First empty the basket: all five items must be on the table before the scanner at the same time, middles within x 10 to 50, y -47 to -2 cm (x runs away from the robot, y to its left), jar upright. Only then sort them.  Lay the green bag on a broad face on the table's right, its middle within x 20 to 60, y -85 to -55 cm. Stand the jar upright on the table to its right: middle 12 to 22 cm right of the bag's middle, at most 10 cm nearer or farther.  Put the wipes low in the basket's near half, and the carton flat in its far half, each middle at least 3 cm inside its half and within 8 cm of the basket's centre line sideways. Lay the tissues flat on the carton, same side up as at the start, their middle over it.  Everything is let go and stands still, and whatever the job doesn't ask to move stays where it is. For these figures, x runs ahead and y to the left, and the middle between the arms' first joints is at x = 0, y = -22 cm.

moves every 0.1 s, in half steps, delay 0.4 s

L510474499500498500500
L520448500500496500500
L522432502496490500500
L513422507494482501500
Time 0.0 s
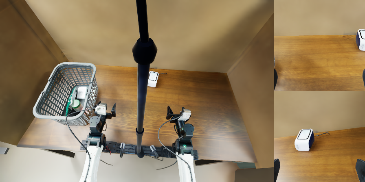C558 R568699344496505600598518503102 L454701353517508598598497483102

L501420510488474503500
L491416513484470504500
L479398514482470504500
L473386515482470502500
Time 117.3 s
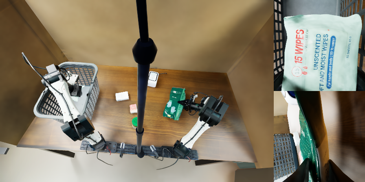C558 R588731370423542549536591479025 L406679356494595532599509495075

R555498507495526507500 L481572490501494494500
R555500507495528507500 L481574492499494494500
R555500507495528507500 L483576492499496494500
R553502505495526509500 L485580491499496494500
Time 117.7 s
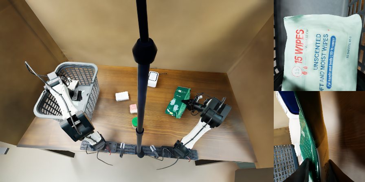C558 R596732372430541558533591475025 L402694355496596528600505497075

R555504505493526509500 L487580491499496494500
R555508505493526509500 L489580493502496496500
R555514505493526509500 L491580493
R550520501493524509500 L493576491
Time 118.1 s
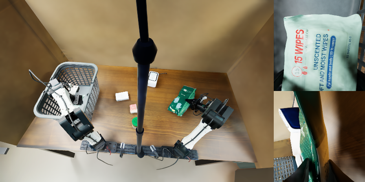C558 R604732374438541567530591472025 L399707354498596526600502499075

R536522497491518509500 L495552492502496496500
R524534494489514509500 L495542494
R517542492491510507500 L494536499
R515548493490508505500 L496538498
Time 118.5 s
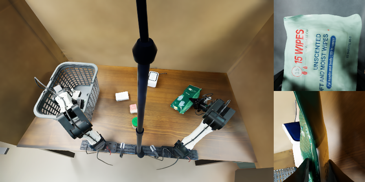C558 R612731377446540574527592470025 L398722354499597525600501500075

R513552491490506505500 L498534496
R513556489491506507500 L496526496
R513554489490506505500 L496518498
R511550489490506505500 L494516499
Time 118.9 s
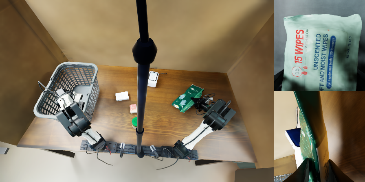C558 R615731378450539577524592469025 L398730354499597525600501501075

R511546489490506505500 L494516499
R511548489490506505500 L494516499
R511548489490506505500 L496512496
R511546487490506505500 L494508497
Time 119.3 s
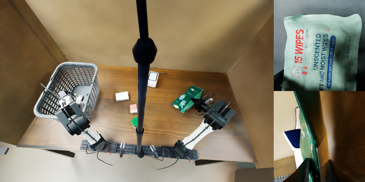C558 R616734378450539577523592469025 L398735353500597524600500501075

R509544487490506505500 L494504499
R511542489490506505520 L494502499504498500518
R509542489490504505520 L494500499504498500518
R509542489490504505510 L494500499504498500510
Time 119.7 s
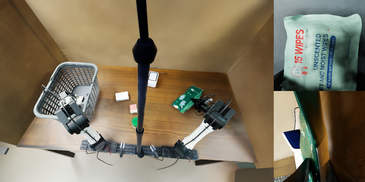C558 R616735378450539578523592469025 L398738353500597524600500501075

R509532491492504503500 L494500499
R508514497 L494500499
R506506499 L496500498
R504504502
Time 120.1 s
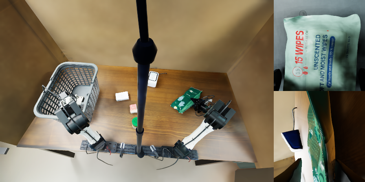C558 R616737377450539577521592467044 L398738353500597524600500501092

hold
hold
hold
hold
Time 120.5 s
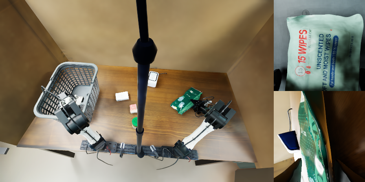C558 R617740376451541577520591465044 L397739353500597525600500502092

hold
hold
hold
hold
R516492495502500496500 L491474509504500504500
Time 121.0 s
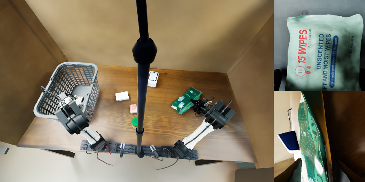C558 R617740376451540577520591465044 L397739353500597526600499502092

R531482489503500494500 L484452518507500507500
R540482474507500491500 L484432518507500507500
R539480466509498489500 L480412522509500509500
R529476451509494489500 L480396522511500509500
R527468443511492489500 L482388522511500509500
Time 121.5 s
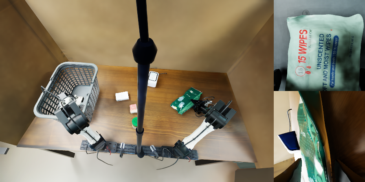C558 R618740376451541577518591463044 L397739353500597525600499502092

R527466447515490485500 L484392520509502509500
R506458455518484476500 L488390523511504509500
R480456462519476470500 L494390525513508509500
R475458472517478472500 L496406524513508509500
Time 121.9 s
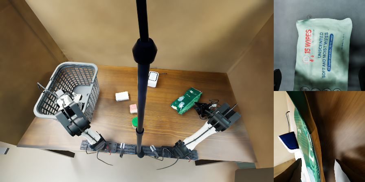C558 R623739367451543576515590459044 L397729353501597525600499502092

R472450479519476468505 L501404528515512509500
R463444475519476466505 L509400529515516507500
R460446476517478468500 L509400531515518507500
R454450476515478470506 L514396537517522506500
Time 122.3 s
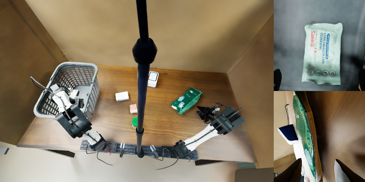C558 R624736358448544573518590459044 L396716354500596527600500501092

R452456476511476473506 L520394538517526506500
R447458475512476475500 L522394542517528506500
R458466484512480479500 L518426537515522505500
R454468486512480479505 L522434536512524503500
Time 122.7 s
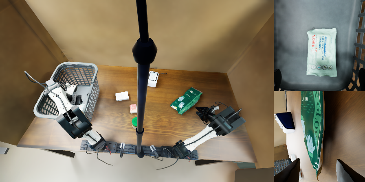C558 R619731354445547570532588466050 L396704356501595530600500495092

R447470487510478479505 L529432533510526499500
R436466484510476479500 L532414541514532501500
R449468489510480481500 L526428536514526503500
R445472489510480481505 L536436537512528503500
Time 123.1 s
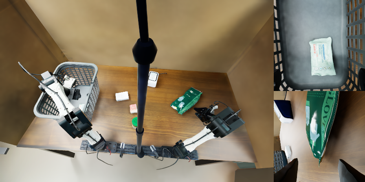C558 R614727350444551565543585471056 L399689360502593536599503485092

R434474486510476479505 L552438537510532501500
R430474485510476479500 L556438541512534501500
R422474483512472475505 L566450538512534501500
R414478482512468475505 L578466535510534501500
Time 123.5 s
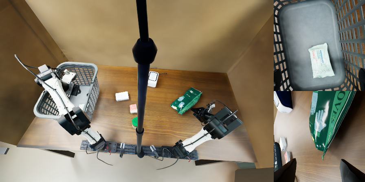C558 R607725348442554561552582476060 L402679364507591540596504474092

R406480481511466473507 L592480533506536499500
R408482481511466471505 L595486529504536500500
R408484479509466471507 L595488525504534500500
R408488479509468473505 L593492523502532502500
